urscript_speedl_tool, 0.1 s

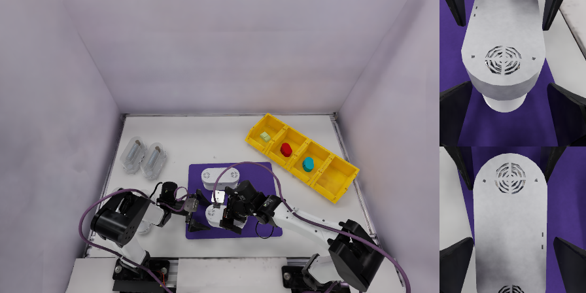R 22 905 277, -68 72 11, 16 -1 99, 90. L -50 938 281, 98 15 -16, -16 -4 -99, 86. Camera 989, -1 84 55, 100 1 0

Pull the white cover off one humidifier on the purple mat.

speedl(in_tool([0.000, 0.000, 0.000, 0.00, 0.00, 0.00]), a=5) # right
rq_move(10) # right
speedl(in_tool([-0.016, 0.000, 0.052, 0.04, 0.09, 0.04]), a=5) # left
rq_move(21) # left
